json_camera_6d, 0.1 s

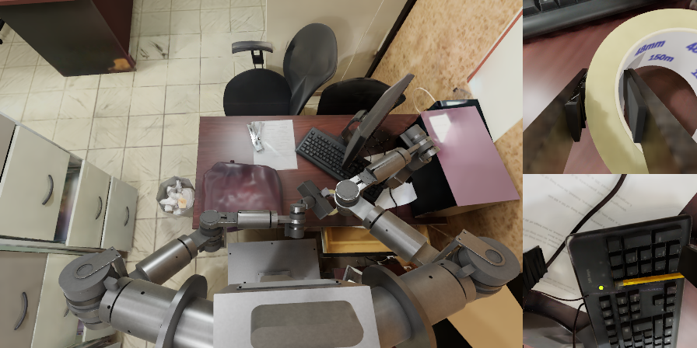R 589 22 1200, 1 32 95, -71 67 -22, 96. L 295 92 1226, 54 -11 83, 57 78 -27, 23. Camera 1259, -1 -32 -95
{"right": {"position": [0.589, 0.022, 1.200], "rotation": [0.706, 0.669, -0.231, -0.708, 0.672, -0.217], "gripper": 0.096}, "left": {"position": [0.295, 0.092, 1.226], "rotation": [0.620, -0.616, -0.487, 0.566, 0.780, -0.267], "gripper": 0.023}}

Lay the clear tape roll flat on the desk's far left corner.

{"right": {"position": [0.589, 0.022, 1.200], "rotation": [0.706, 0.669, -0.231, -0.708, 0.672, -0.217], "gripper": 0.096}, "left": {"position": [0.289, 0.083, 1.227], "rotation": [0.611, -0.631, -0.478, 0.580, 0.768, -0.271], "gripper": 0.000}}
